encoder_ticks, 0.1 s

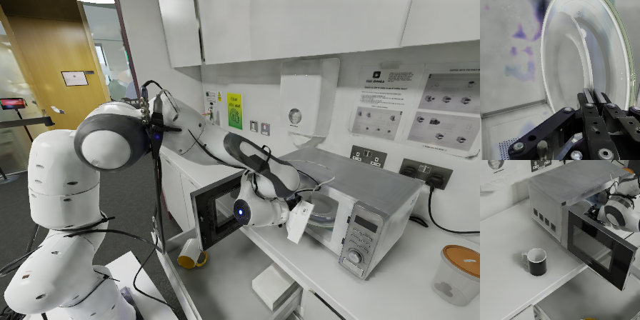R joints -35 18 11 -116 141 159 117, 653 -292 87, 89 -14 -44, -44 7 -90, 6. Camera 44 -541 593, 66 63 -42, 68 -73 -3
1646,2254,2170,725,3651,3860,3381,6

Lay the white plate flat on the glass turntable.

1645,2252,2170,722,3650,3859,3381,5
